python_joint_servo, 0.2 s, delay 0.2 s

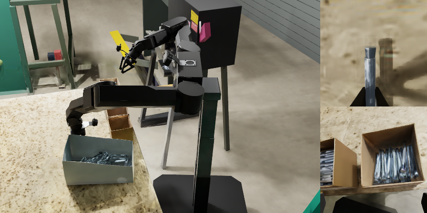R joints -103 86 106 -131 -110 -29 36, 475 -296 190, 59 37 -72, 24 -93 -29, 99. L joints -82 -165 45 67 -16 -36 44, 642 131 22, -10 -18 -98, -28 95 -14, 8. Torso joints 60. Base. Camera 196 1556 1203, 3 -83 -56, -100 -3 0
right.servo_j([-1.805, 1.496, 1.850, -2.287, -1.916, -0.498, 0.625])
right.gripper.move(0.099)
left.servo_j([-1.426, -2.878, 0.784, 1.161, -0.272, -0.633, 0.769])
left.gripper.move(0.008)
torso.move(0.060)
base.move(0.000, 0.000, 0.000)

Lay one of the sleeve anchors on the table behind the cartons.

left.servo_j([-1.434, -2.897, 0.765, 1.145, -0.263, -0.629, 0.761])
left.gripper.move(0.000)
base.move(0.000, 0.000, 0.001)
